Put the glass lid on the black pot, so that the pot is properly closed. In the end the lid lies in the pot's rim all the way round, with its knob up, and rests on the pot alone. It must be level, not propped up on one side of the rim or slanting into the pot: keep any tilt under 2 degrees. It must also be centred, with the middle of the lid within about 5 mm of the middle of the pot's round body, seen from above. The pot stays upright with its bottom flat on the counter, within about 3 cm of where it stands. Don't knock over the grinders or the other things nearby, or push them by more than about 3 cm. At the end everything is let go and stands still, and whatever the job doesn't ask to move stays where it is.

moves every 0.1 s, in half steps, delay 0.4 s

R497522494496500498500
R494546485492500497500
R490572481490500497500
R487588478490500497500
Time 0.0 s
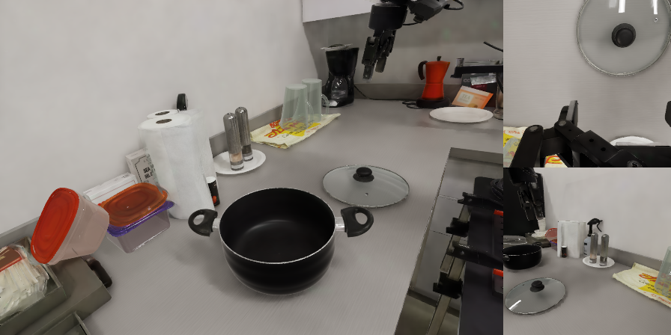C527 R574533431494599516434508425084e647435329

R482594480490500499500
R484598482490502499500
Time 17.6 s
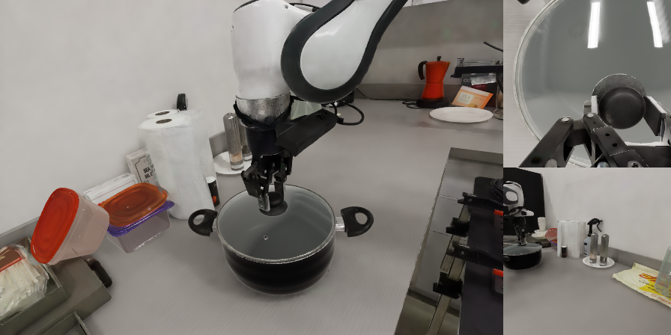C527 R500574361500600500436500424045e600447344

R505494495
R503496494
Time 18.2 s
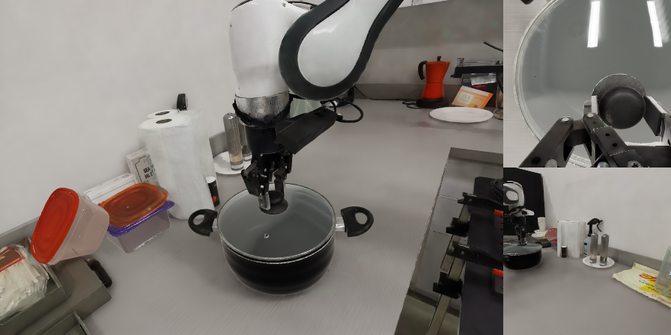C527 R501574362502600500436501423045e600447345

R498510498
R498514498
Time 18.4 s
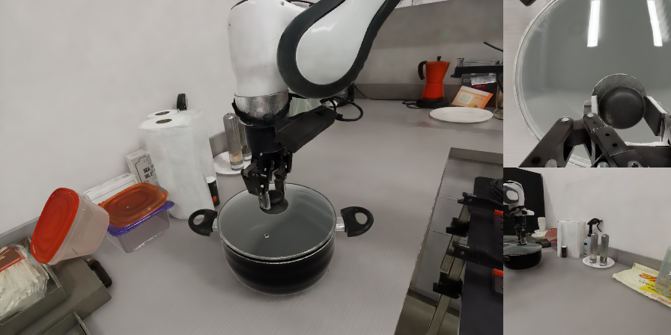C527 R501573361502600499436501423045e600447345

R498520498
R498524498
R498528498
R498526500
R498524500
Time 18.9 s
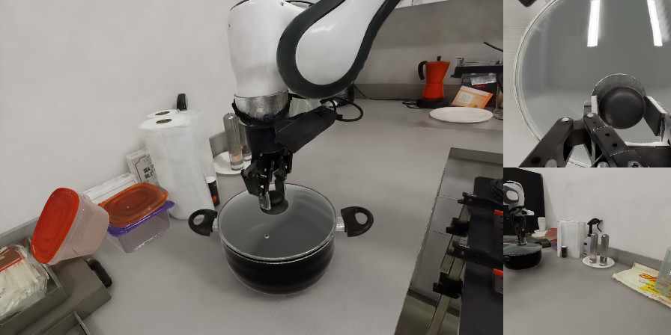C527 R501574361502600499436501423045e599447345

R496522499
R496522499
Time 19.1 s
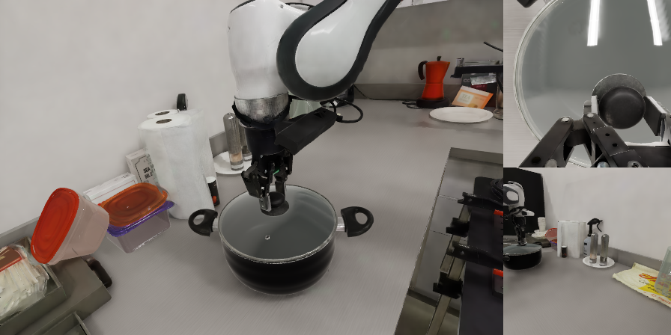C527 R501575361503600499436501423045e599447345

R496522499
R496522499
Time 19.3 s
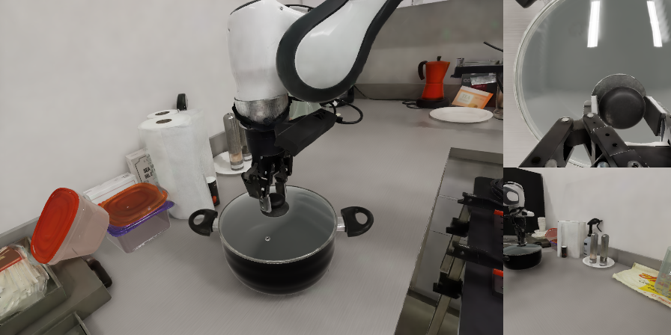C527 R501575361503600499436501423046e599447345

R498522500
R498522500
R498522500
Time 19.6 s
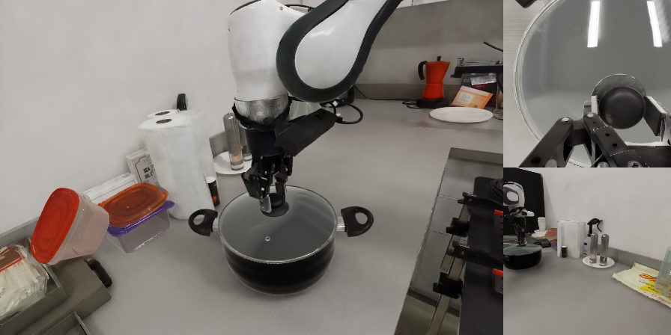C527 R501575361503600499436501423046e599447345

R498518500500500500521
R498516500500500500521
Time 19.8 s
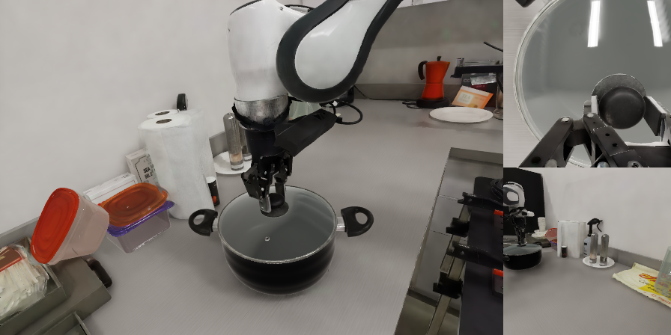C527 R501575361503600499436501423046e599447345

R498514500500500500521
R500508500500500500515
R500502500500500500507
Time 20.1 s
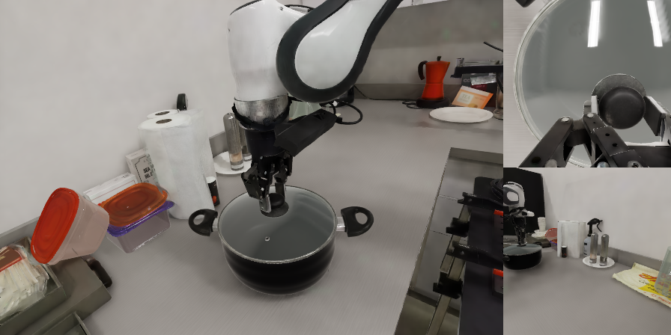C527 R501575361503600499436501423045e599447345

R500496502
R502494500
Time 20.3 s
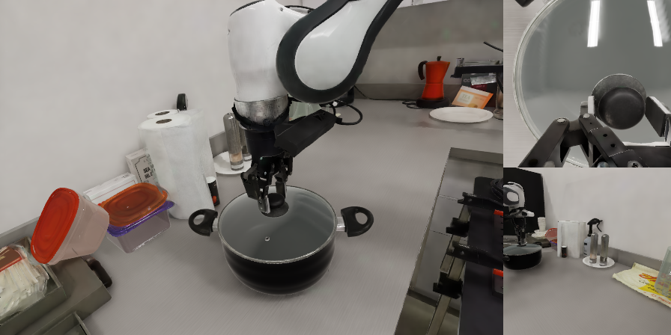C527 R501576361503600499436501423060e598447345

R502494500
R504476501500500500518
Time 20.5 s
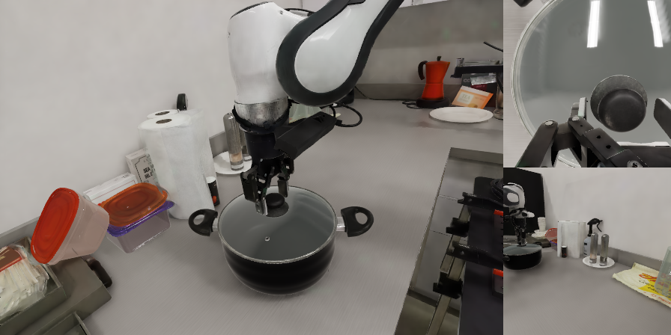C527 R501576361503600498436501423067e598448345

R506458499500500500518
R508428499500500500515
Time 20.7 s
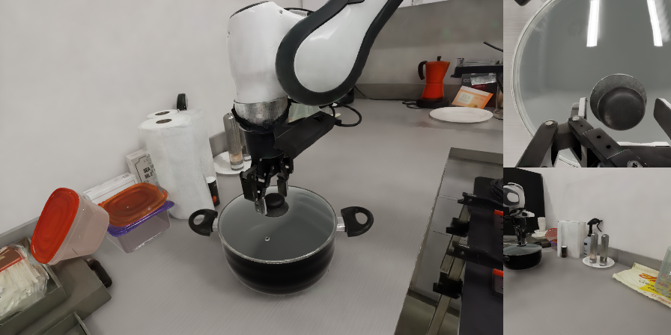C527 R500576361502600499436500423067e598448345

R514402498500500498507
R517390496
